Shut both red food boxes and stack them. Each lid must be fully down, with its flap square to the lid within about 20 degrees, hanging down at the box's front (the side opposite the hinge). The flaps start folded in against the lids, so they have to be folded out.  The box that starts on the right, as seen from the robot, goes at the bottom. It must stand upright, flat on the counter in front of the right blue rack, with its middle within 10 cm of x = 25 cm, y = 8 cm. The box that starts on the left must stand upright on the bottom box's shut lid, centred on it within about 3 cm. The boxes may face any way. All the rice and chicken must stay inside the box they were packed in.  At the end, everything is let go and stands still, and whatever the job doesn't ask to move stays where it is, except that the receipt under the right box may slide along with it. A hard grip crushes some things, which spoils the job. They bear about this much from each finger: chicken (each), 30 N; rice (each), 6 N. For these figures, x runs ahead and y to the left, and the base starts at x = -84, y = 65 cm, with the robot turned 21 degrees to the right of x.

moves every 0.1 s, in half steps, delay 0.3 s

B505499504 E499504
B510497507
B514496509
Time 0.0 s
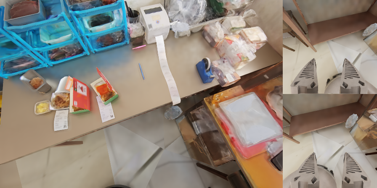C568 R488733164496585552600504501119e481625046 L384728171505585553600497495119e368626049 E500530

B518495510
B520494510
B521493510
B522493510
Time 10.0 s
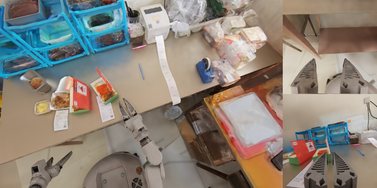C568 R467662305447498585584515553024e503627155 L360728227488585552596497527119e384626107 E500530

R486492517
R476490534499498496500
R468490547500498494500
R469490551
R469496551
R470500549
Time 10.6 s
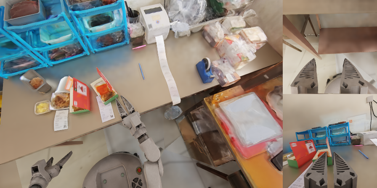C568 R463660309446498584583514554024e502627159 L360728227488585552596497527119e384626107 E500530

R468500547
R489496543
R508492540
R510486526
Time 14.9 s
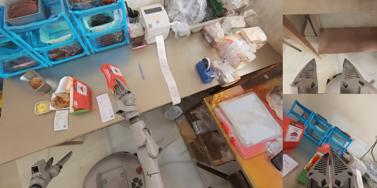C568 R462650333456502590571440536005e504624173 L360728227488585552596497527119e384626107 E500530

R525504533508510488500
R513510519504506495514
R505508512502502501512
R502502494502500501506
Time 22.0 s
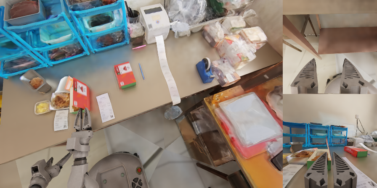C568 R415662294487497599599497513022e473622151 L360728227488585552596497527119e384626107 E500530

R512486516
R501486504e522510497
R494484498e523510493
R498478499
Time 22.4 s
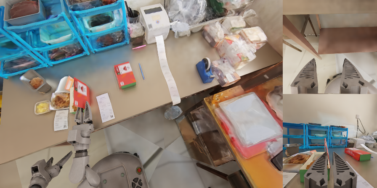C568 R416659302487496599599498513022e472621157 L360728227488585552596497527119e384626107 E500530

R492480499
R482484496499496497500
R473484498499496497496
R467486498501494498500
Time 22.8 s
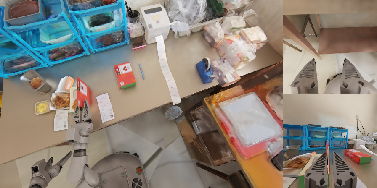C568 R416655302487496599599498513023e475623156 L360728227488585552596497527119e384626107 E500530

R466486495
R466488495
R472494495
R480498496e504502508
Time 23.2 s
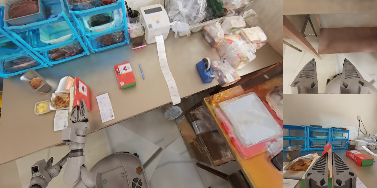C568 R412652302486497599599497514018e475623155 L360728227488585552596497527119e384626107 E500530

R484500497502492482495e528510503
R493500502505486464495
R498504499506490454500
R499508496508496450500
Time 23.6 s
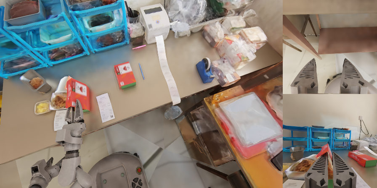C568 R407650301484497599599495516017e474622156 L360728227488585552596497527119e384626107 E500530

R499506496507500464495
R502502501504500480495
R497500501501500490495
R498500499501500496495
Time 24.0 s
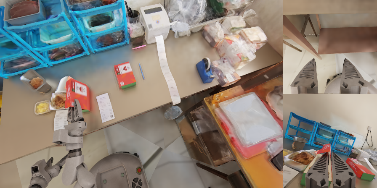C568 R407651301478498597592466520011e480624157 L360728227488585552596497527119e384626107 E500530

R496500499
R496500499
R496500499501498498505
R496500499
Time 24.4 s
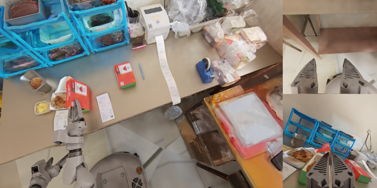C568 R407651302478498598590460519005e481624157 L360728227488585552596497527119e384626107 E500530

R496500499
R497500497
hold
hold
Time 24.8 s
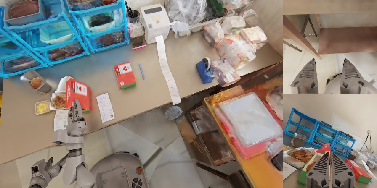C568 R407651301478498597589460520005e481625157 L360728227488585552596497527119e384626107 E500530

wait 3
R502502486500498494500
R507504473502498488500
R520512445505496477500
R528518425507494466500
R534526414508494463500
R536528413508494463500
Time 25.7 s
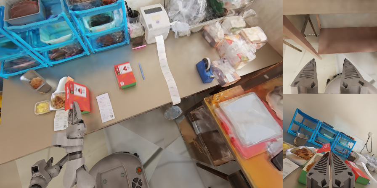C568 R407651297475498597586453521005e485625154 L360728227488585552596497527119e384626107 E500530

R538528413508494463500
R540528414510494461500
R541530417510494463500
R543530419509494465500
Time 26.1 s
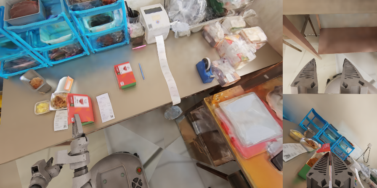C568 R411654279469498595570432521005e498626143 L360728227488585552596497527119e384626107 E500530

R534522439509496473500
R525518460505498483500
R516508484502502492514
R511502497501502496512
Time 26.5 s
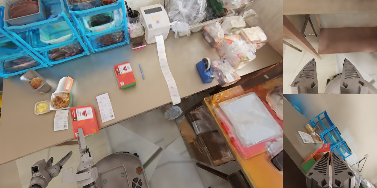C568 R417659263464500593550415519005e510625135 L360728227488585552596497527119e384626107 E500530

R511500491501502498506
R512500481
R523502453
R532502433
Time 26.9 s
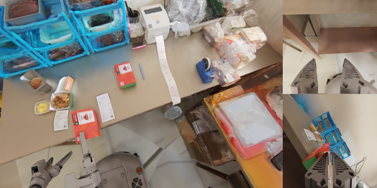C568 R420661258463500593545412518015e514623132 L360728227488585552596497527119e384626107 E500530

R532508426499502497522
R532508433499502497522e520474445
R525516460500500487532e512482462
R520526483501500477523
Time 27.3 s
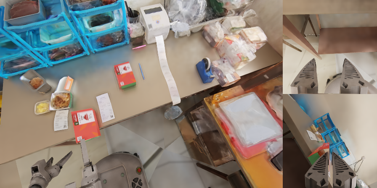C568 R423660248463500593545412517021e517621127 L360728227488585552596497527119e384626107 E500530

R522536503504500461540
R523544507503498451532
R524540516504500453540
R524532518505500458527
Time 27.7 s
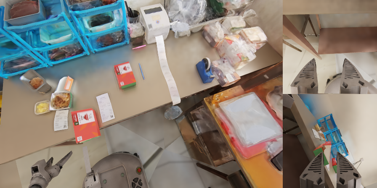C568 R427663241462503593533407517064e520618121 L360728227488585552596497527119e384626107 E500530

R519524514503500470521
R517514514502502482510
R508508509501502490505
R506502506
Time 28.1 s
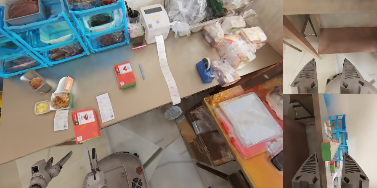C568 R430671242463513592503401515113e522619124 L360728227488585552596497527119e384626107 E500530

R505500506
R505500506
R505500506
R505500504
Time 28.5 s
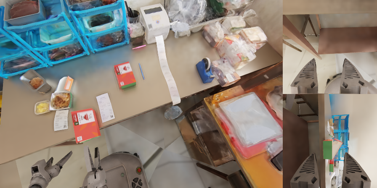C568 R431673242464515592496401514120e522619125 L360728227488585552596497527119e384626107 E500530

R503500503
R503500503
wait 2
R494498513500498500500
R484496524500496500500
R477498541499494502500
R473500552
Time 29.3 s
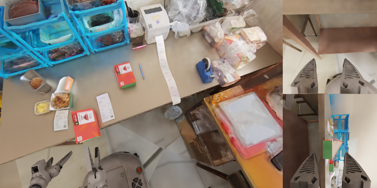C568 R431673243464514592496401514120e522620126 L360728227488585552596497527119e384626107 E500530

R478502548
R482502538
R490516520500498500466
R494528506500500500466
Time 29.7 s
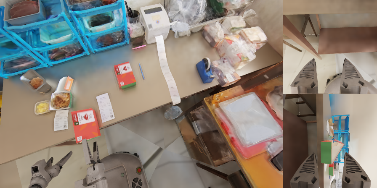C568 R427672251462514591496401514120e521622131 L360728227488585552596497527119e384626107 E500530

R496524501500500500464
R496518501499500502482
R499508502499500502481
R498504499499500502490
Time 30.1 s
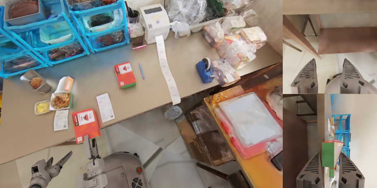C568 R426676255462514591496401514076e518623134 L360728227488585552596497527119e384626107 E500530

hold
hold
hold
hold
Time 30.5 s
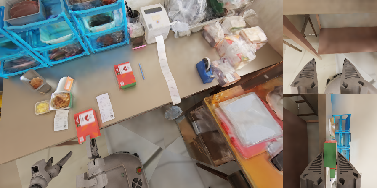C568 R426677255462514591496401513055e516623134 L360728227488585552596497527119e384626107 E500530

hold
hold
R498502499500498500507
hold
R498502499500500500504
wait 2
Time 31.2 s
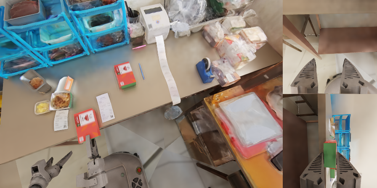C568 R425677255462514591497401513055e516623134 L360728227488585552596497527119e384626107 E500530

hold
hold
R500492500
R499482502
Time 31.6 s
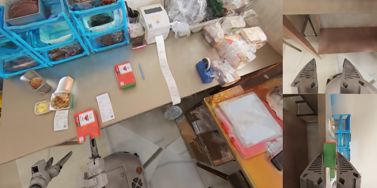C568 R425677255462513591497401513055e516623134 L360728227488585552596497527119e384626107 E500530

R499458504
R499434504
R498420506
R499420508
R500438506
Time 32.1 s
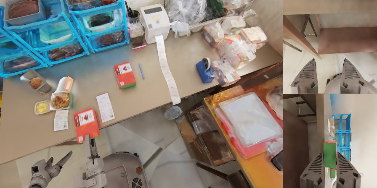C568 R425674255462516591497401516055e518623134 L360728227488585552596497527119e384626107 E500530

R501454504
R499472504
R499478504
R501482504
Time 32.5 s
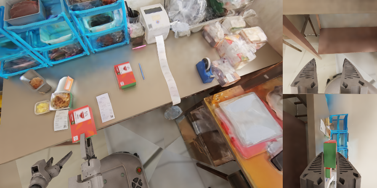C568 R425663256462516591496401516055e522622135 L360728227488585552596497527119e384626107 E500530

R499482504
R499482504
R499482504
R499488502
R500494500
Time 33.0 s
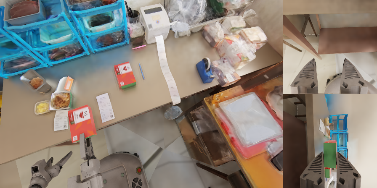C568 R425662256462516591496401515055e523622135 L360728227488585552596497527119e384626107 E500530

R500494500
R499496502
hold
hold
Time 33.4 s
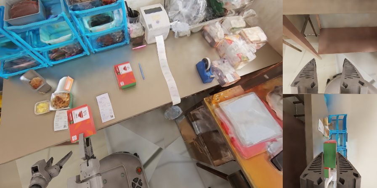C568 R425660256462514591496401514055e523622136 L360728227488585552596497527119e384626107 E500530

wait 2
R509498511
R516494522
R536486551
R550484573
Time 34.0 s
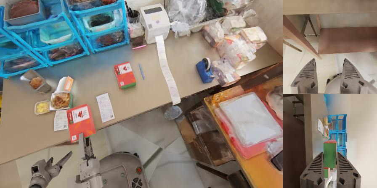C568 R425660257462514591496401513055e524622136 L360728227488585552596497527119e384626107 E500530

R564482588498502499500
R567486593
R568490597
R566494597501500498500
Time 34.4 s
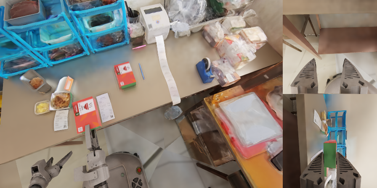C568 R434657268463514592497401514055e529621141 L360728227488585552596497527119e384626107 E500530

R568498597
R570500598500502500500
R569500600
R569498600
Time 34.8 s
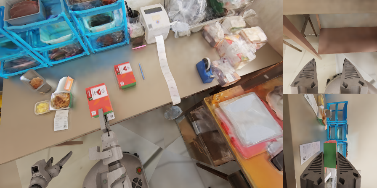C568 R448655288464515592497401514054e535618151 L360728227488585552596497527119e384626107 E500530

R571500600503502499500
R572504603
R566514595
R562516589
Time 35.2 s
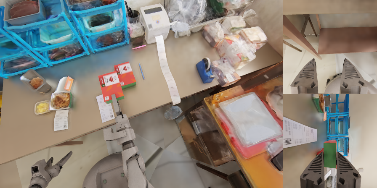C568 R463656308465515592497401514054e538616161 L360728227488585552596497527119e384626107 E500530

R543514564499502502500
R525508541
R507504517
R502500507
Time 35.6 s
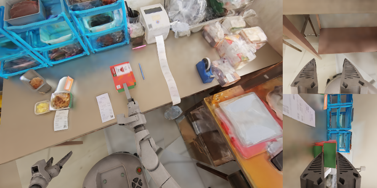C568 R476660326466514593495401514054e535615171 L360728227488585552596497527119e384626107 E500530

hold
hold
hold
hold
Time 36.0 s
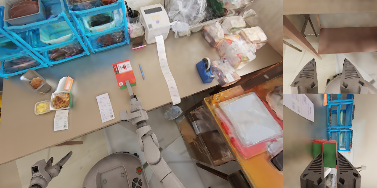C568 R478661329466514593496401514054e534615173 L360728227488585552596497527119e384626107 E500530

hold
hold
R503508505
R506512508500498500500
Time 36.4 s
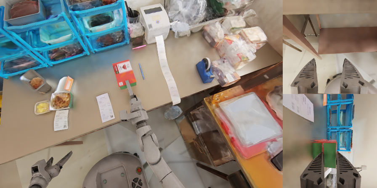C568 R478661329466514593496401514054e534615174 L360728227488585552596497527119e384626107 E500530

R504516508
R502518507
R499514504
R499510502
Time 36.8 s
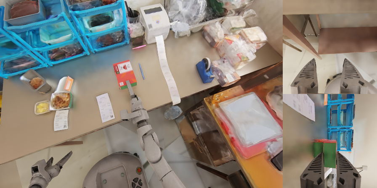C568 R478663330465515593496401514054e533615175 L360728227488585552596497527119e384626107 E500530

R499508497501498498522
R499506497499498497522
R499510497499498497513
R499512496
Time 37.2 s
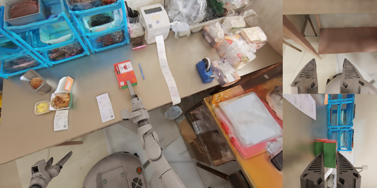C568 R479664331465513593497401513058e531616176 L360728227488585552596497527119e384626107 E500530

R499510496
R499510496
R499510496
R504510487
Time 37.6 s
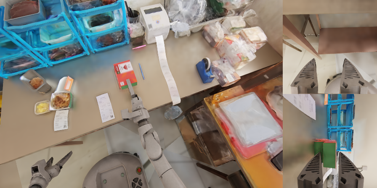C568 R478664331465513593497401513075e531616176 L360728227488585552596497527119e384626107 E500530

R510506476
R518502464
R523500455
R516482469
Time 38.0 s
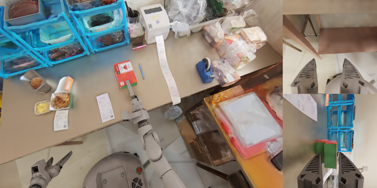C568 R478665329464514592496401513075e532615175 L360728227488585552596497527119e384626107 E500530

R509462490
R502450507
R498450514
R496468526
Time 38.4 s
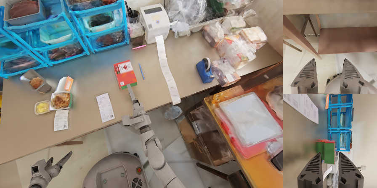C568 R480661323464514592496401513075e538614170 L360728227488585552596497527119e384626107 E500530

R495488536
R489496541
R485494539
R487494534
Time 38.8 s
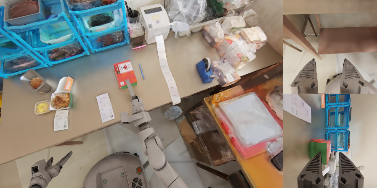C568 R479654327464514592495401513075e540612171 L360728227488585552596497527119e384626107 E500530

R489494528
R493496517
R496498507
hold
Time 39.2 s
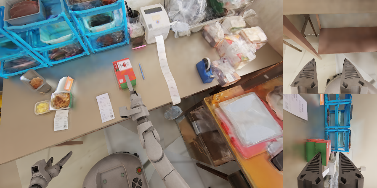C568 R477654333465514592496401514075e536613176 L360728227488585552596497527119e384626107 E500530

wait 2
R502496488
R508492475
R525486447
R535482423
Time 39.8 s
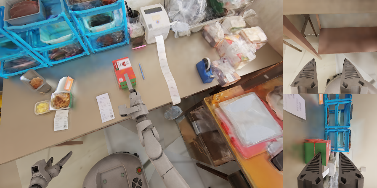C568 R476653334464514592496401513075e535613177 L360728227488585552596497527119e384626107 E500530

R537488409
R539488405
R529496429
R518508451
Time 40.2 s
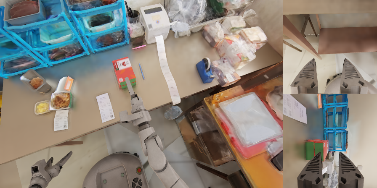C568 R480648324464513592496401512075e544610169 L360728227488585552596497527119e384626107 E500530

R513502479
R509502492
R506500500
R506500500
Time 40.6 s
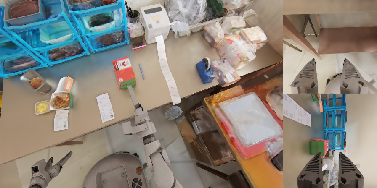C568 R484646312464514592496401513075e552604160 L360728227488585552596497527119e384626107 E500530

R506498502
R506498502
R504498501
hold
hold
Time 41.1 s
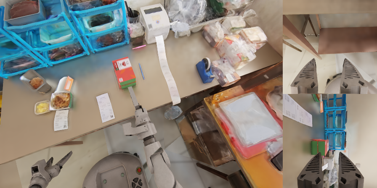C568 R484646311464514592496401513075e553603160 L360728227488585552596497527119e384626107 E500530

hold
hold
hold
hold
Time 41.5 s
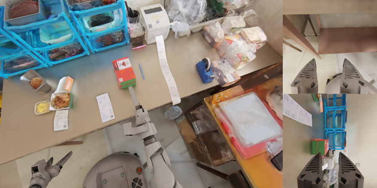C568 R485646311464514592496401513075e553603160 L360728227488585552596497527119e384626107 E500530

hold
hold
hold
hold
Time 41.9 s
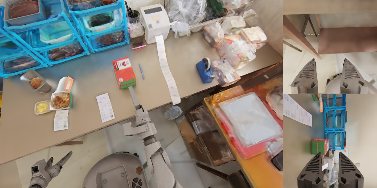C568 R485646311464514592496401513075e553603160 L360728227488585552596497527119e384626107 E500530

hold
hold
hold
